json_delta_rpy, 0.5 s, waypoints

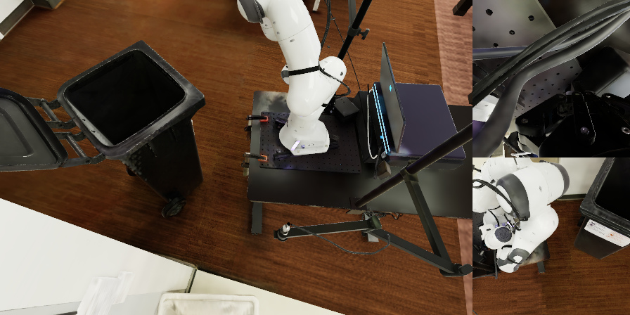R -183 -149 57, -58 18 -79, -49 -85 17, 0. Camera 239 612 1058, 2 -44 -90, -100 -7 1

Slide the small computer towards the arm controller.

{"arm": {"position": {"x": -22.9, "y": -14.2, "z": -20.1}, "rotation": {"roll": -4.9, "pitch": -1.7, "yaw": -1.6}}}
